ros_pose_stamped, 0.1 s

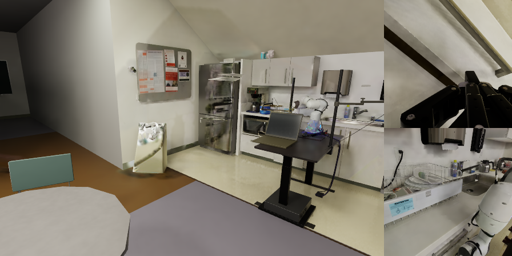R 357 413 -405, 46 12 -88, -65 72 -25, 0. Camera -3007 -694 587, 71 67 -23, 69 -73 0
pose: {position: {x: 0.3573, y: 0.4130, z: -0.4049}, orientation: {x: -0.374, y: 0.894, z: -0.037, w: 0.244}}
gripper: {position: 0.0004}

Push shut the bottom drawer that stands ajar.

pose: {position: {x: 0.3534, y: 0.4097, z: -0.4464}, orientation: {x: -0.355, y: 0.901, z: -0.027, w: 0.250}}
gripper: {position: 0.0000}
